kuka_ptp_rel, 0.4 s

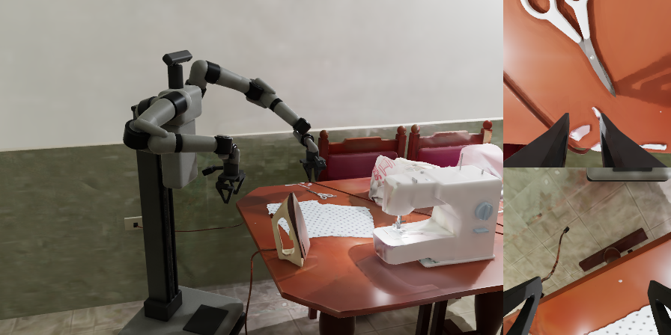R joints -19 80 -28 -140 -34 -47 -78, 294 -184 122, -2 0 -100, 0 100 0, 89. L joints -63 35 -74 -66 27 47 -42, 508 262 54, 6 -1 -100, -83 -56 -5, 26. Camera 905 -1661 818, -32 88 -34, 94 34 0

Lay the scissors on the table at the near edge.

L: PTP_REL {A1 4.09, A2 -2.22, A3 8.81, A4 1.60, A5 11.52, A6 9.36, A7 12.34}
L: GRIP(27.2)
